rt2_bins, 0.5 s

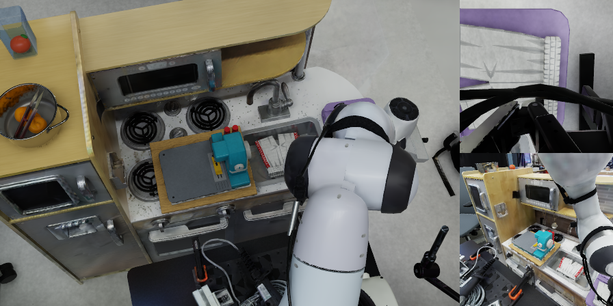R 491 -366 56, -2 0 -100, -100 3 2, 42. Camera -21 131 1462, 41 -8 -91, -19 -98 0

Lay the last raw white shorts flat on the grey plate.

0 128 128 125 129 127 126 128
